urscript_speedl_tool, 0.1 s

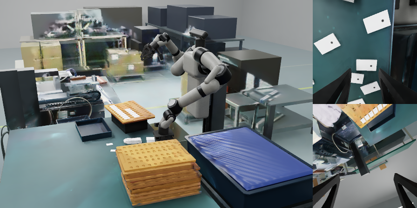R -93 442 2111, -70 65 -29, 1 -40 -92, 89. L 35 821 1569, -3 99 13, 96 -1 28, 44. Camera 846, 0 34 94, 100 0 0

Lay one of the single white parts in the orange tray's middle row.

speedl(in_tool([0.000, 0.000, 0.000, 0.00, 0.00, 0.00]), a=5) # right
rq_move(3) # right
speedl(in_tool([-0.001, 0.003, 0.001, 0.00, 0.00, 0.00]), a=5) # left
rq_move(128) # left
